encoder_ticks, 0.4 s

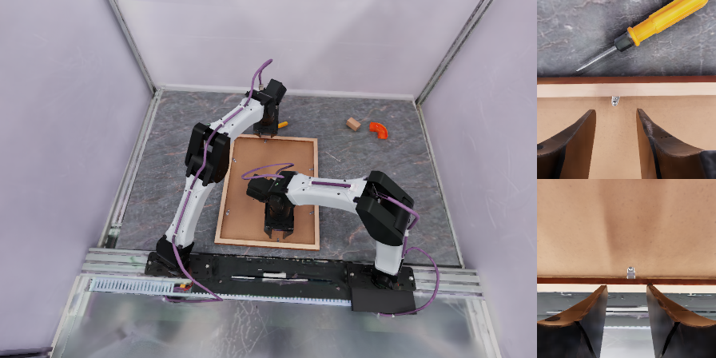R joints 64 110 75 -55 0 66, 111 12 46, 0 1 -100, -2 -100 -1, 36. L joints -28 141 125 -51 -12 -24, 494 70 56, 44 0 -90, -1 -100 0, 36. Camera -166 33 910, 48 2 -88, 6 -100 1
2780,3302,2902,1428,2046,2794,36,1735,3649,3471,1472,1912,1771,36

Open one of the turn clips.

2778,3337,2881,1466,2045,2798,36,1736,3681,3454,1504,1911,1759,35
